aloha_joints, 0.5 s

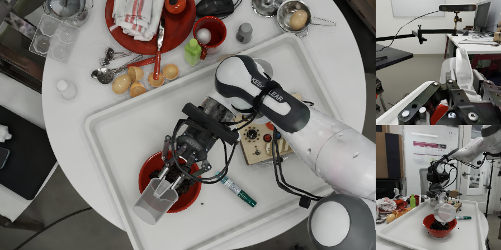R joints -41 79 40 -76 15 81 47, 495 109 178, -56 82 -6, 83 56 -1, 26. Camera 406 96 1305, 17 -7 -98, -34 -94 0
[-0.719, 1.375, 0.702, -1.331, 0.268, 1.406, 0.812, 0.32]

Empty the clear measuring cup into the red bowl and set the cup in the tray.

[-0.735, 1.235, 0.712, -1.483, 0.243, 1.544, 0.807, 0.00]
